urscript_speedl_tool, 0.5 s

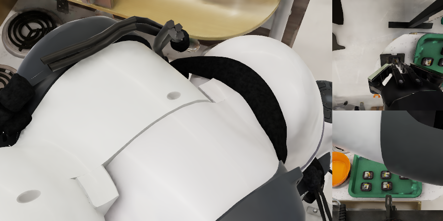R 202 923 330, -1 100 0, -96 -1 30, 19. Camera 954, 0 88 48, 100 0 0

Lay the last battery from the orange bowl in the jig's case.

speedl(in_tool([0.000, 0.001, 0.000, 0.00, 0.00, 0.00]), a=5)
rq_move(230)
